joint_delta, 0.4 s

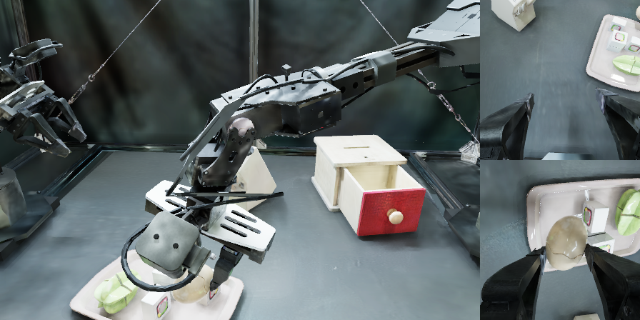R joints 24 35 -22 -10 67 -43, -190 45 84, 7 22 -97, 32 92 23, 38. L joints -6 -77 68 12 50 -16, 16 291 182, 6 -76 -65, -100 -9 1, 69. Camera -583 -35 416, 92 6 -40, 7 -100 0

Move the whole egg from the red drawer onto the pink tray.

R498511510498476502493
